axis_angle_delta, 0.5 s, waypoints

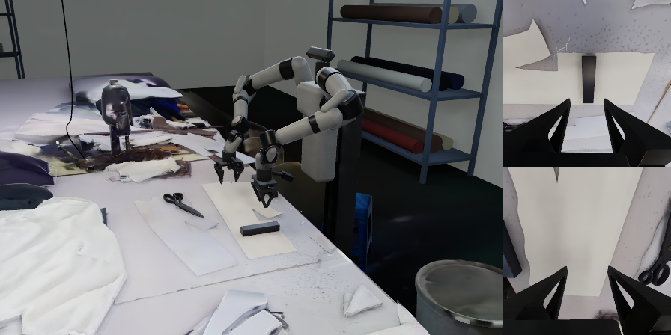R 376 -68 89, 4 1 -100, 99 11 4, 66. L 346 262 125, 1 -1 -100, 2 100 -1, 55. Camera 917 1699 822, -32 -88 -34, -94 34 0

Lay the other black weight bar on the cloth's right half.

right position: -19.1 -1.5 -2.0; rotation: -0.03 0.20 -0.98 8.3; gripper: 6.7
left position: 0.0 0.0 0.0; gripper: 5.6
